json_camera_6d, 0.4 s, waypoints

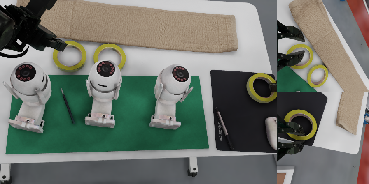R 478 -27 980, -27 -15 95, 94 -24 23, 16. L -253 -163 878, 18 -5 98, 79 60 -11, 33. Camera 851, 14 -35 -93
{"right": {"position": [0.478, -0.027, 0.980], "rotation": [-0.195, -0.958, -0.209, 0.943, -0.242, 0.227], "gripper": 0.016}, "left": {"position": [-0.253, -0.163, 0.878], "rotation": [0.582, -0.799, -0.149, 0.793, 0.598, -0.111], "gripper": 0.033}}

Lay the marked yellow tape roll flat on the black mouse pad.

{"right": {"position": [0.480, -0.026, 0.980], "rotation": [-0.196, -0.958, -0.209, 0.943, -0.242, 0.227], "gripper": 0.028}, "left": {"position": [-0.253, -0.162, 0.878], "rotation": [0.582, -0.800, -0.148, 0.794, 0.598, -0.110], "gripper": 0.034}}
